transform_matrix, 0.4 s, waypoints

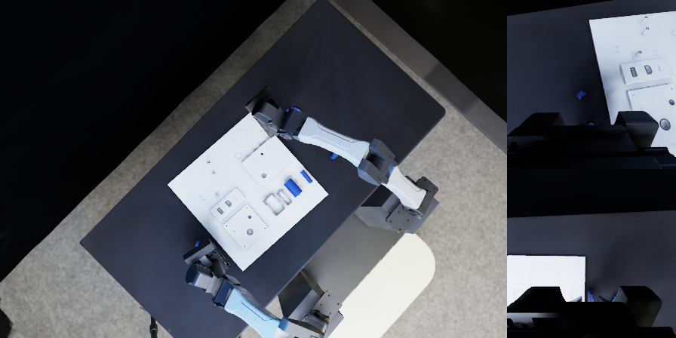R 525 -144 31, 42 -6 -90, -12 -99 1, 31. L 385 317 16, 53 -17 -83, -28 -96 2, 31. Camera 402 99 1428, 5 -6 -100, -75 -66 0
right matrix: 0.898 -0.121 0.423 0.525 -0.104 -0.993 -0.065 -0.144 0.427 0.014 -0.904 0.031; gripper: 0.031
left matrix: 0.799 -0.278 0.533 0.385 -0.221 -0.960 -0.170 0.317 0.559 0.018 -0.829 0.016; gripper: 0.031

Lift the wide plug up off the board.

right matrix: 0.893 -0.120 0.433 0.527 -0.102 -0.993 -0.064 -0.145 0.438 0.013 -0.899 0.034
left matrix: 0.801 -0.278 0.530 0.384 -0.222 -0.960 -0.168 0.317 0.555 0.017 -0.831 0.018; gripper: 0.032
